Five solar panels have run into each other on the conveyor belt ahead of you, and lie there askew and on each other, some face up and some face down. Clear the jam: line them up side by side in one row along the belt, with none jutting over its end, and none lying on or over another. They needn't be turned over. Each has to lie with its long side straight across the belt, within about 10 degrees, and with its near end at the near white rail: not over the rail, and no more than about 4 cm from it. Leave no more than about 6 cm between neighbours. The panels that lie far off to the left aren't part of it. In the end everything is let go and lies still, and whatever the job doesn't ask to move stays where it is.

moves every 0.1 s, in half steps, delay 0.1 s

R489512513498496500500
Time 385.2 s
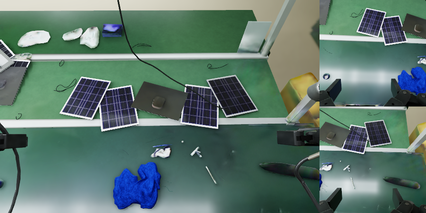C555 R579615311501588548600498503089e568569162 L412619309502589545600496504087e433569162

R476526528498490498500
R455546554496482498500
R444558568496478498500
R435568579494474498500
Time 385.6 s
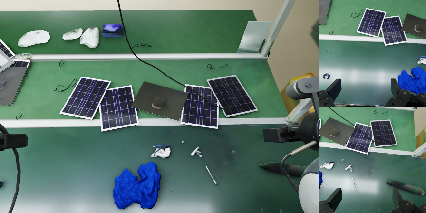C555 R571624319497589545599496515089e571562172 L412619309502589545600496504087e433569162

R433570585494472498500
R431572587494472498500
R431570587494472498500
R431572585494472498500
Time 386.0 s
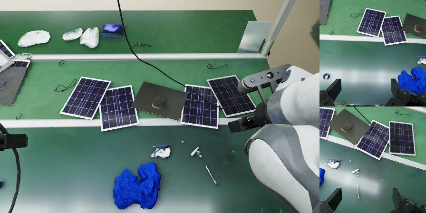C555 R557639336491591540593494536089e574548197 L412619309502589545600496504087e433569162

R431570587494472500500
R433572587494472500500
R431572587494472498500
R431572587494472498500
